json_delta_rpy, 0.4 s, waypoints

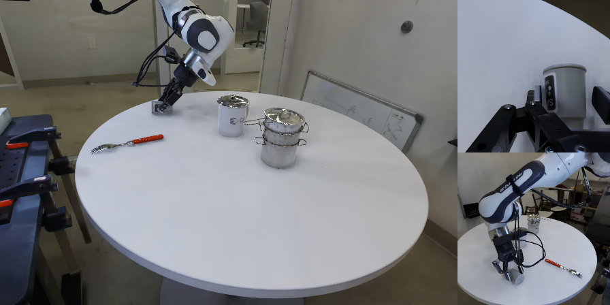R 503 300 24, -63 13 -76, 20 98 0, 57. Camera 311 -599 393, 39 76 -52, 90 -43 6

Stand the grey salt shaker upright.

{"arm": {"position": {"x": -0.2, "y": -2.0, "z": -0.2}, "rotation": {"roll": 0.1, "pitch": 0.1, "yaw": -0.4}, "grip": 0.02}}
